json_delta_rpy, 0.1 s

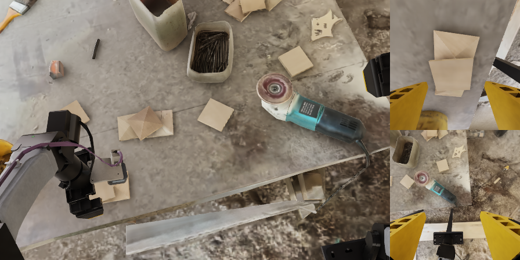R 268 -352 298, 45 -1 -89, 1 -100 1, 93. L 258 279 42, -5 -1 -100, -99 -11 5, 93. Camera -7 -7 849, 41 3 -91, -17 -98 -11

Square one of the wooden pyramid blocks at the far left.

{"left": {"position": {"x": 0.4, "y": -0.1, "z": -5.3}}}
